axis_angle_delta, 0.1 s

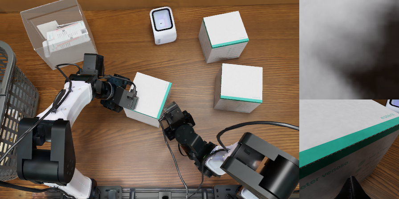R 282 -8 75, 82 42 -38, 51 -85 16, 0. L 341 133 75, 18 -53 -83, -86 32 -39, 70. Camera 30 24 915, 33 3 -94, -1 -100 -4

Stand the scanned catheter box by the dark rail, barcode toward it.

right position: -0.3 2.8 4.8; rotation: 0.69 -0.32 0.65 7.3
left position: -0.5 -3.0 4.4; rotation: -0.88 -0.14 -0.45 7.2; gripper: 7.1
